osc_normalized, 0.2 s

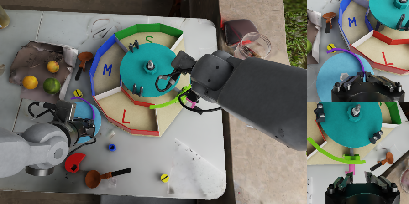R 459 -144 159, 32 -1 -95, 80 -54 28, 28. L 367 181 90, 47 -11 -88, -21 -98 0, 4. Camera 122 -27 896, 37 1 -93, 4 -100 0

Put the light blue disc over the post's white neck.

[0.000, 0.000, 0.000, 0.000, 0.000, 0.000, 0.39, 0.007, -0.007, 0.116, -0.005, -0.006, -0.001, 1.00]
